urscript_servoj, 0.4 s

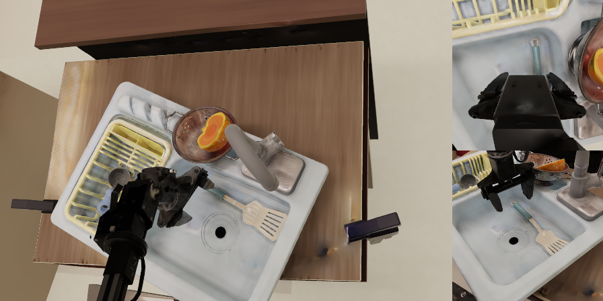R joints 7 -9 39 0 53 -48, 246 21 91, 11 -2 -99, 80 -59 10, 50. Camera 138 -258 779, 24 31 -92, 4 -95 -31
servoj([0.1236, -0.1635, 0.6736, 0.0048, 0.9300, -0.8385])
rq_move(7)

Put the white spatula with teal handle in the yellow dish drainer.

servoj([0.1281, -0.1476, 0.7015, -0.0363, 0.8720, -0.8993])
rq_move(2)
